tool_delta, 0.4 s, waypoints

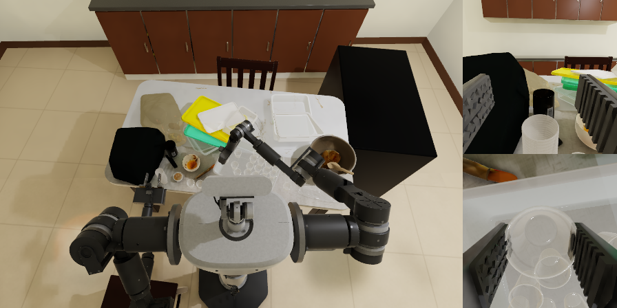R -32 1302 706, -18 98 10, 53 1 85, 40. L -391 1199 546, 5 -12 99, 100 0 -5, 56. Camera 1399, 0 87 49, 100 0 0

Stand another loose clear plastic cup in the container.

R501498505500500500498 L500500500500500500499
